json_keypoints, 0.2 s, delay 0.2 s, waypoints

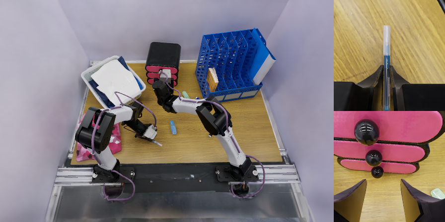R 496 51 101, 97 -3 -25, -3 -100 0, 55. L 184 126 19, -34 -65 -68, -87 49 -3, 9. Camera -170 42 962, 49 0 -87, -1 -100 0
{"right": {"points": [379.7, 54.8, 131.2, 496.9, 88.4, 100.6, 494.4, 13.2, 101.0]}, "left": {"points": [225.7, 204.3, 100.2, 171.6, 133.5, 18.5, 197.2, 118.9, 19.5]}}

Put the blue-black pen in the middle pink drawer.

{"right": {"points": [387.3, 73.6, 124.8, 505.4, 105.0, 94.9, 501.3, 29.6, 95.1]}, "left": {"points": [211.8, 220.6, 131.2, 160.0, 152.0, 46.8, 178.6, 141.5, 46.6]}}
